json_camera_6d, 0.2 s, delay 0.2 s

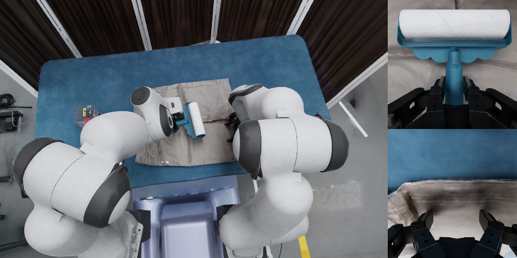R 158 14 1157, -49 31 82, 8 95 -31, 70. L -81 -24 1103, 27 25 93, 23 92 -31, 27. Camera 1116, 1 -32 -95
{"right": {"position": [0.158, 0.014, 1.157], "rotation": [0.870, 0.084, 0.486, 0.083, 0.947, -0.311], "gripper": 0.070}, "left": {"position": [-0.081, -0.024, 1.103], "rotation": [0.935, -0.296, -0.195, 0.226, 0.922, -0.315], "gripper": 0.027}}

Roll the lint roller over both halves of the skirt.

{"right": {"position": [0.161, 0.018, 1.164], "rotation": [0.875, 0.081, 0.477, 0.088, 0.943, -0.321], "gripper": 0.070}, "left": {"position": [-0.042, 0.038, 1.084], "rotation": [0.966, -0.183, -0.185, 0.117, 0.940, -0.319], "gripper": 0.000}}
